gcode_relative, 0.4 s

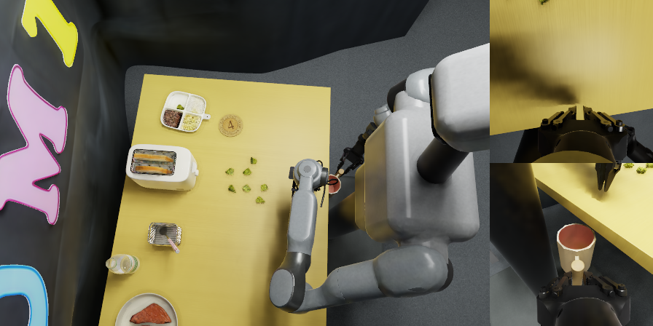R 38 -169 -84, 40 58 -71, 82 -57 0, 22. L 148 -102 31, -23 -17 -96, -6 -98 19, 15. Camera 391 251 1391, 3 -28 -96, -100 -9 0

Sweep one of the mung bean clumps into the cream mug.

T1 G91 G1 X0.0 Y0.0 Z0.0 A0.0 B0.0 C0.0 S0.0
T2 G91 G1 X56.3 Y13.5 Z-0.2 A0.0 B-5.2 C6.3 S16.1
